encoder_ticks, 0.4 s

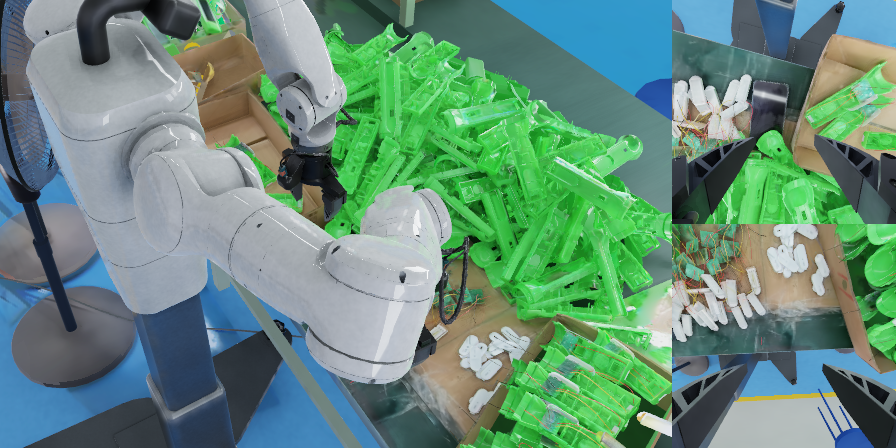R joints 68 -16 -97 -133 148 32 -52, 234 -290 178, 0 0 -100, -7 -100 -1, 89. L joints -25 -81 57 -110 -16 3 -37, 315 80 122, 1 5 -100, -23 97 5, 83. Camera -205 -829 1141, 37 59 -71, 85 -53 0
2820,1865,939,537,3731,2411,1458,89,1769,1130,2693,798,1869,2085,1626,83

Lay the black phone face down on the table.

2820,1865,939,537,3731,2411,1458,90,1789,1034,2687,780,1877,2098,1663,85
